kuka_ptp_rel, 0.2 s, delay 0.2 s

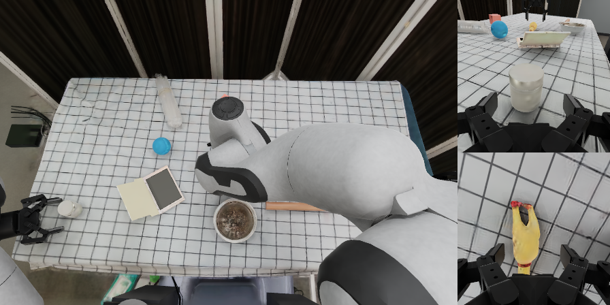R joints 8 26 19 -125 -13 149 62, 491 15 51, -1 2 -100, -94 -34 0, 72. L joints 30 54 40 -112 -62 73 131, 293 524 30, 35 -87 -34, -93 -38 3, 85. Camera 204 -8 830, 38 2 -92, 6 -100 1

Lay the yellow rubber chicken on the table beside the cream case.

R: PTP_REL {A1 0.29, A2 0.77, A3 -0.40, A4 0.09, A5 -0.29, A6 0.69, A7 0.23}
R: GRIP(71.9)
L: PTP_REL {A1 -0.74, A2 -0.21, A3 -0.06, A4 -0.81, A5 -0.49, A6 0.67, A7 0.24}
